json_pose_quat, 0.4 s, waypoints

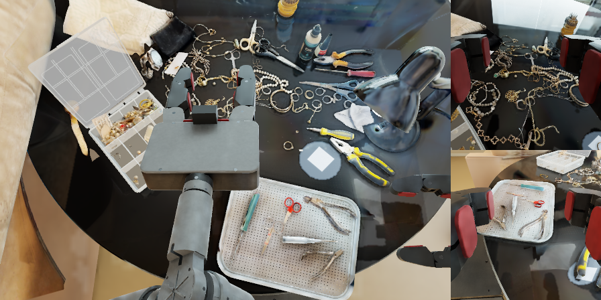R 298 -272 136, 6 93 -36, 100 -7 -1, 106. L 598 89 161, 88 -10 -47, -7 -99 9, 106. Camera 253 93 753, 30 -3 -95, -2 -100 3
{"right": {"position": [0.298, -0.272, 0.136], "rotation": [0.387, -0.607, -0.560, -0.410], "gripper": 0.106}, "left": {"position": [0.598, 0.089, 0.161], "rotation": [0.055, 0.856, -0.006, 0.514], "gripper": 0.106}}

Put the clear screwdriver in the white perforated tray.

{"done": true}
